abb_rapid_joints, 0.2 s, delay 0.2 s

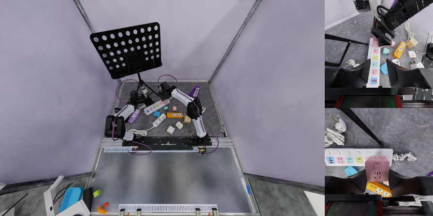R joints 37 130 116 -47 3 4, 421 18 101, 41 27 -87, 55 -84 0, 59. L joints -8 84 48 6 47 10, 358 136 169, 49 -81 -33, -79 -57 21, 49. Camera -151 35 941, 48 0 -88, 0 -100 -1
T_ROB_R: MoveAbsJ [37.4,129.7,116.2,-46.9,3.1,4.1], vmax, fine, tool0;
T_ROB_R: g_MoveTo 59.5;
T_ROB_L: MoveAbsJ [-7.6,83.9,47.7,6.4,46.9,10.3], vmax, fine, tool0;
T_ROB_L: g_MoveTo 49.0;

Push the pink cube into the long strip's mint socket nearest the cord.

T_ROB_R: MoveAbsJ [37.3,130.2,115.5,-45.8,3.2,4.1], vmax, fine, tool0;
T_ROB_R: g_MoveTo 46.3;
T_ROB_L: MoveAbsJ [-7.6,84.0,47.8,6.2,47.1,10.4], vmax, fine, tool0;
T_ROB_L: g_MoveTo 48.5;
